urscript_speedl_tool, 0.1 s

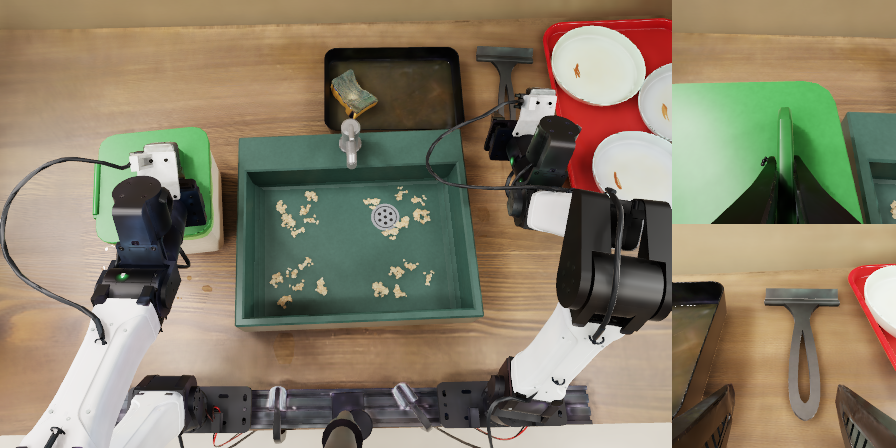R 310 823 469, 2 45 89, 100 2 -3, 60. L -256 728 314, -9 52 85, 99 0 11, 9. Camera 900, -1 95 31, 100 1 0

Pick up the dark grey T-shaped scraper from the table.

speedl(in_tool([-0.037, 0.016, 0.080, -0.03, -0.06, 0.01]), a=5) # right
rq_move(93) # right
speedl(in_tool([-0.009, 0.010, -0.013, -0.02, 0.03, 0.01]), a=5) # left
rq_move(255) # left
